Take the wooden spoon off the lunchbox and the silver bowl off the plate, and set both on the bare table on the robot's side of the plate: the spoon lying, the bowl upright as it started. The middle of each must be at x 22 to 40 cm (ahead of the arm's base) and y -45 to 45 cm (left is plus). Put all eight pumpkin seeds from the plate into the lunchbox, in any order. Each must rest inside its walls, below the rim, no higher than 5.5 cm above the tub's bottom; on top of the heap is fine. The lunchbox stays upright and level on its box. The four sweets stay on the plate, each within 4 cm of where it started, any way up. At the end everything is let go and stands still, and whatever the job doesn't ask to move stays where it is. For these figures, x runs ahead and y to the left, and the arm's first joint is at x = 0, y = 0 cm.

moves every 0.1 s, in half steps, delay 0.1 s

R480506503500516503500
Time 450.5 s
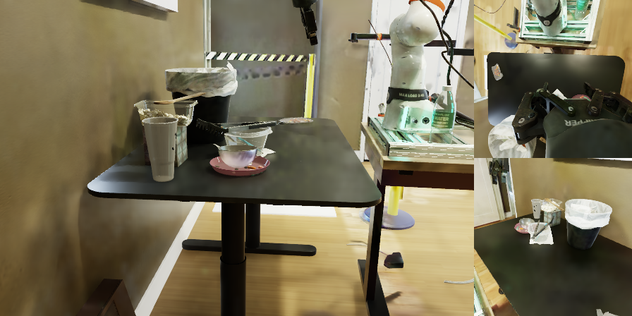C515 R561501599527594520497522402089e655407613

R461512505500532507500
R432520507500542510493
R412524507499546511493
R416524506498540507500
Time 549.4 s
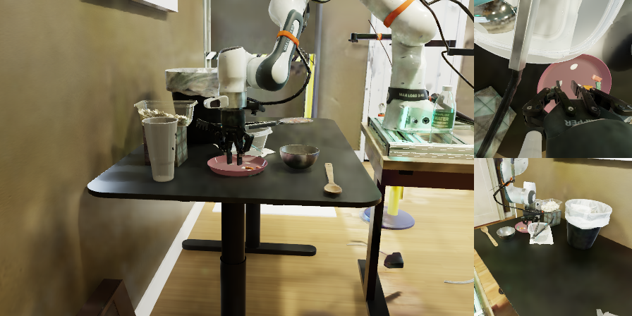C515 R500592578503600496583495444035e575449621

R503478510
R503488508
R502496503
hold
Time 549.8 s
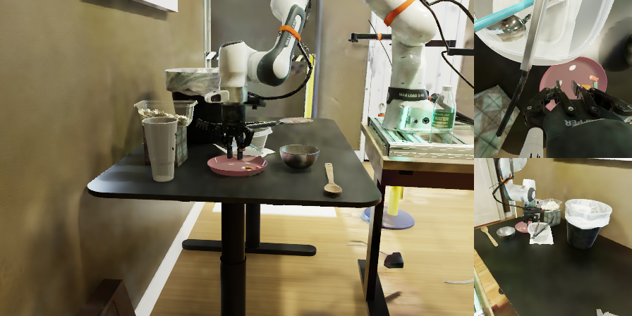C515 R500589579502600497583497444035e577446621

R499506496
R498504494
R498504494
R496504495
R496504495
R496504495
R496504495
R498504497
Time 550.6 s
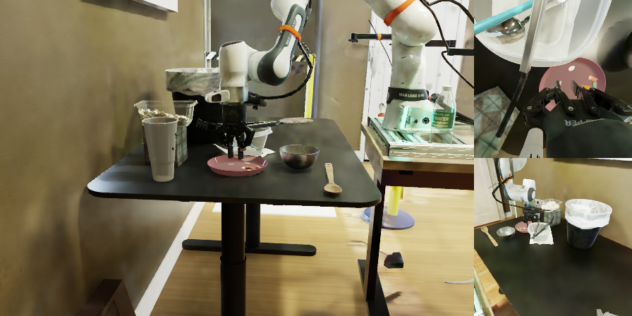C515 R500589579503600497582496443035e577446621

R496504498
R496504498
R494502499
R494502499
R494500499
R496500501
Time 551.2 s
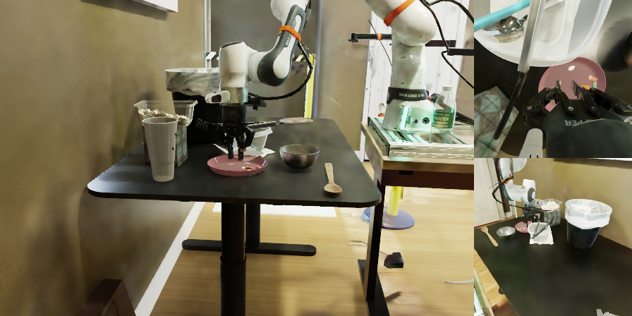C515 R500589579503600497582496443035e577447621

hold
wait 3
R496504498
R492506496
R486510495
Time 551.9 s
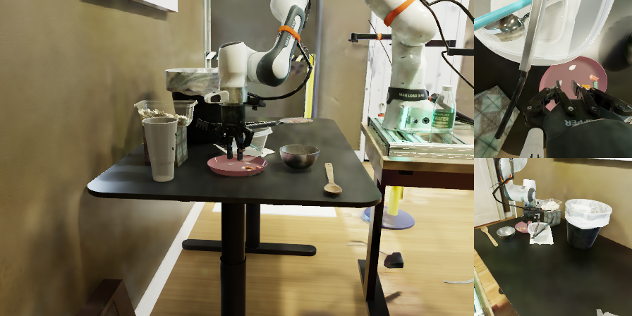C515 R500589579503600496582496443035e577447621

R485512494
R488516494499498498500
R492520496
R496516498
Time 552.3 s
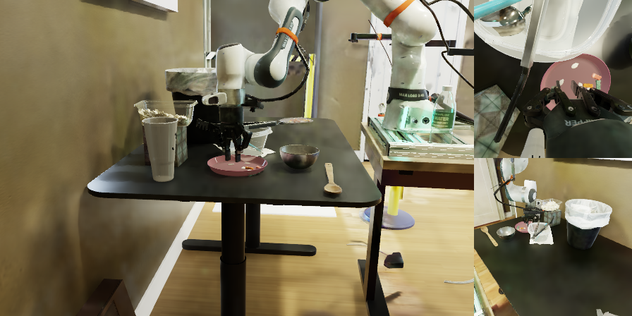C515 R498591578503600496582495443035e576449622

R497518500
R497518500
R497512500
R497510500
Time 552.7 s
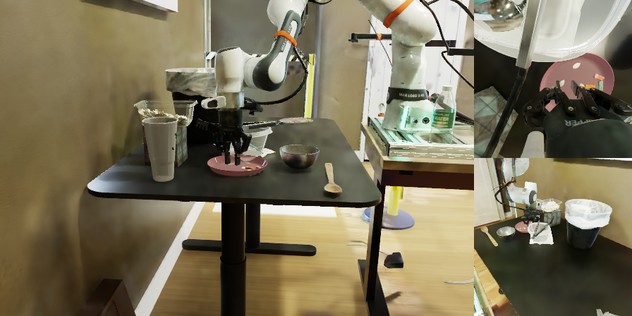C515 R498593578504600495582494443035e574451622

R498508501
R498508501
R498510501
R498510501
R498510501
R498510501
R498510501
R498510501
R498510501
R500510503
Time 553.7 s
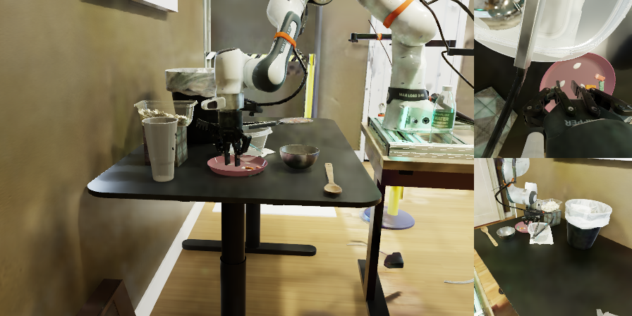C515 R498594578504600495582494443035e574452622

R500508503
R501508502
R501508502
R501508502
R501508502
R501508502
R501508502
R501508502
R501508502500500500493
R501508502500500500493
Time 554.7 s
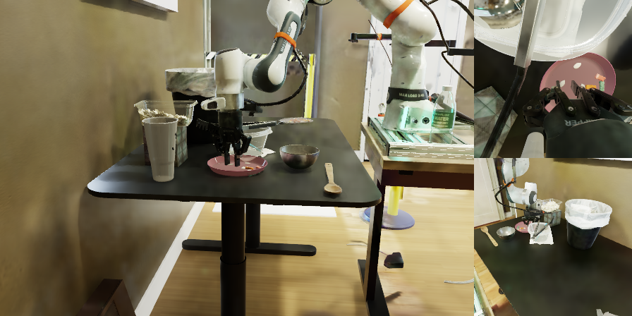C515 R498594578504600495582494444034e574452621

R503508500500500500492
R507508500
R507508500500500500493
R509508498
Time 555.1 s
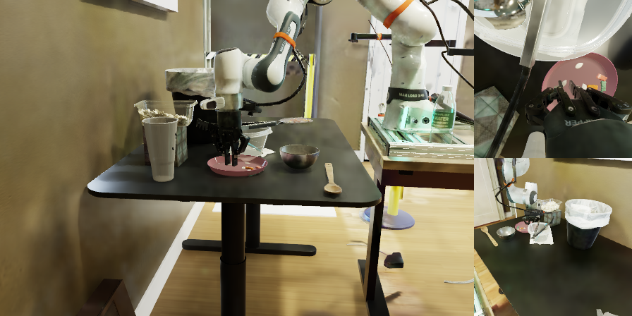C515 R497594578503600496582495443023e574452621

R509508498500500500493
R510508497
R512508499499500498481
R512510499499500498485
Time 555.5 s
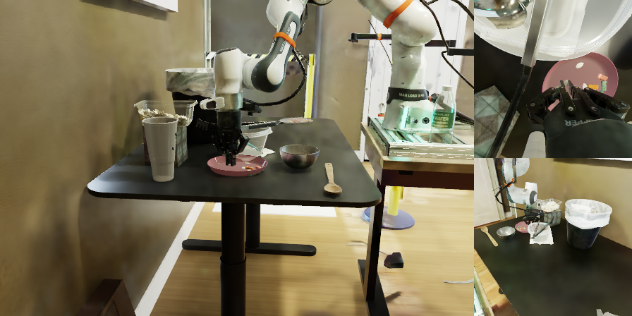C515 R497594579503600496582495444014e574452621

R512510499499500498488
R512508499499500498488
R510506497499500498488
R510502497
R510502497
R510502497
R510502497
R510502497
R510502497
R510502497
R510502497
R510502497
R510502497
R510502497
R510502497
R510502497
R510502497
R512472493
R516442491
R517394489500508500490
R518348491500518500490
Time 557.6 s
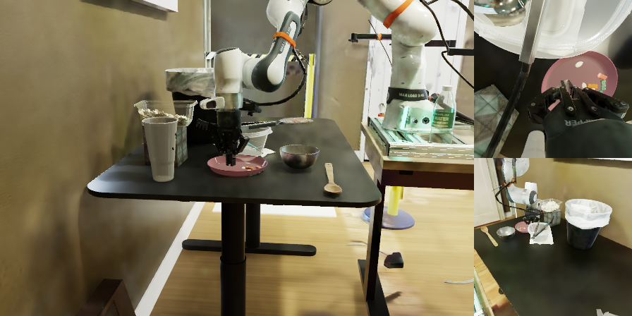C515 R496593577503600495583495444013e575451621

R521360501502518499490
R526344511503526500490
R531336514501534502490
R529324515501542502490
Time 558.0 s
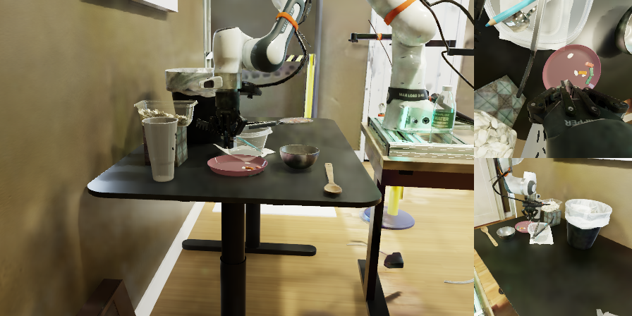C515 R495576575501600494578496438013e580442621

R531360517503534500490
R527354519503534500490
R505358524501538502490
R481348527500544500490
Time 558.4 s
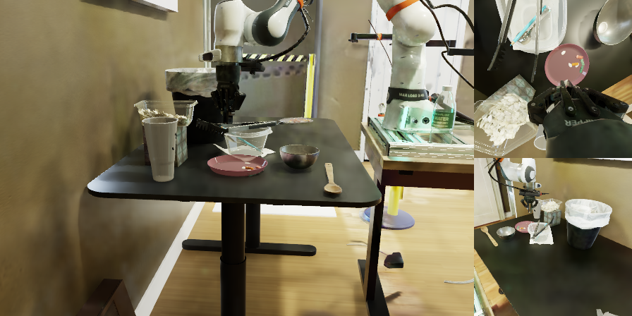C515 R494557575498600493567497426013e588432621

R457370533501542502490
R441396532500538500490
R432424529498534501490
R447450523499528498490
